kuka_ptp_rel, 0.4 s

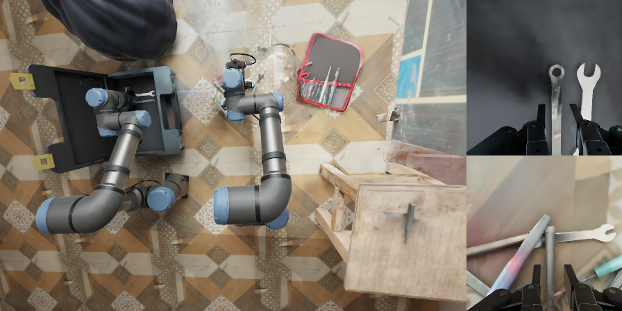R joints 101 -60 100 -129 -89 3, 573 -27 25, 0 1 -100, 14 -99 -1, 24. L joints 101 -76 119 -134 -89 -92, 455 500 43, 0 0 -100, 98 20 0, 25. Camera 470 -143 1175, -21 9 -97, 10 -99 -12

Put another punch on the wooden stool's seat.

R: PTP_REL {A1 0.19, A2 0.65, A3 0.21, A4 -0.88, A5 -0.47, A6 0.22}
R: GRIP(0.0)
L: GRIP(24.3)
